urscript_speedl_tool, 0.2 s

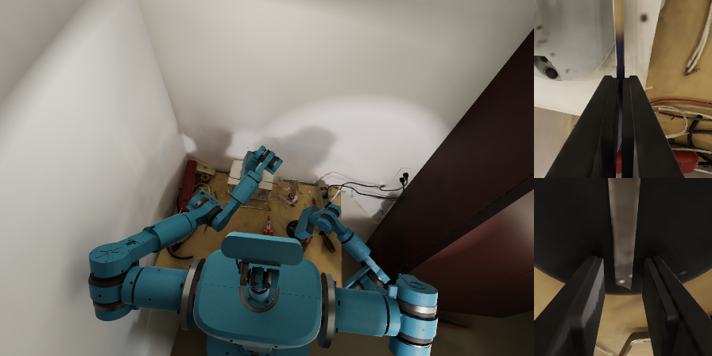R 163 1239 569, -42 89 17, -37 0 -93, 20. L -88 1105 757, -27 93 23, -10 21 -97, 2. Camera 1260, 2 82 57, 100 -3 0

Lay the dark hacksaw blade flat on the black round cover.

speedl(in_tool([0.000, 0.000, 0.000, 0.00, 0.00, 0.00]), a=5) # right
rq_move(188) # right
speedl(in_tool([0.005, 0.021, 0.062, 0.00, 0.02, -0.01]), a=5) # left
rq_move(255) # left
